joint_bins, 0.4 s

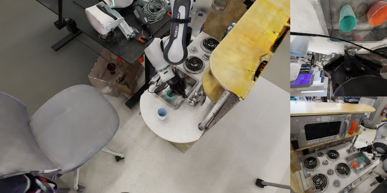R joints 7 65 -26 -99 142 142 -137, 656 -193 56, 70 6 -71, -8 100 0, 0. Camera 802 -668 934, -30 34 -89, 74 67 0

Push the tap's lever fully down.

128 133 128 131 129 127 128 0
